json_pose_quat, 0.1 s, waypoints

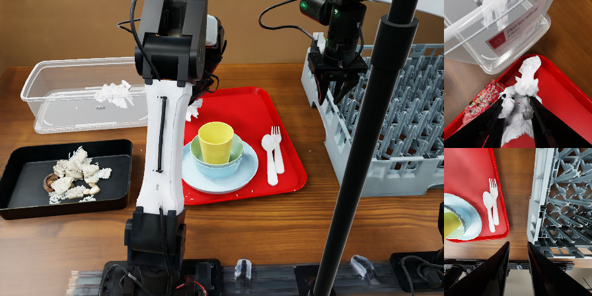R 314 -85 175, -1 1 -100, 0 -100 -1, 30. L 487 235 55, 31 40 -87, 80 -60 1, 36. Camera -335 164 626, 75 -3 -67, -4 -100 0
{"right": {"position": [0.314, -0.085, 0.175], "rotation": [0.003, -1.000, -0.001, 0.005], "gripper": 0.030}, "left": {"position": [0.487, 0.235, 0.055], "rotation": [0.111, -0.864, -0.432, -0.234], "gripper": 0.036}}

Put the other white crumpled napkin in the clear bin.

{"right": {"position": [0.314, -0.084, 0.175], "rotation": [-0.001, -1.000, -0.001, 0.004], "gripper": 0.029}, "left": {"position": [0.487, 0.230, 0.105], "rotation": [0.101, -0.856, -0.436, -0.258], "gripper": 0.030}}
